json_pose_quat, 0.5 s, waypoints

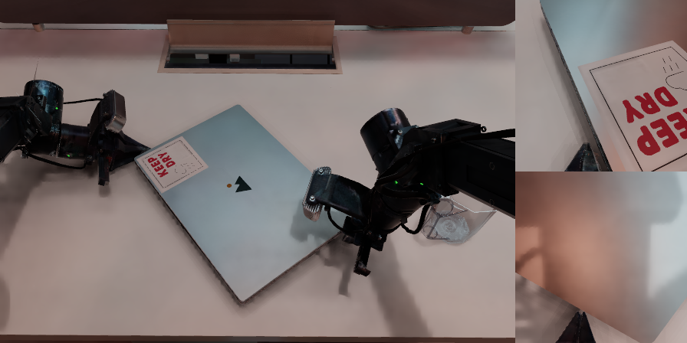R 396 -151 18, 11 27 -96, 94 -35 1, 0. L 579 187 8, 19 -88 -43, -97 -22 2, 0. Camera 72 -10 603, 61 0 -79, -1 -100 0
{"right": {"position": [0.396, -0.151, 0.018], "rotation": [0.079, -0.813, -0.564, -0.122], "gripper": 0.000}, "left": {"position": [0.579, 0.187, 0.008], "rotation": [0.340, 0.664, -0.523, 0.413], "gripper": 0.000}}

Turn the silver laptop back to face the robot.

{"right": {"position": [0.415, -0.144, 0.017], "rotation": [0.080, -0.813, -0.563, -0.121]}, "left": {"position": [0.562, 0.173, 0.013], "rotation": [0.332, 0.659, -0.529, 0.418]}}
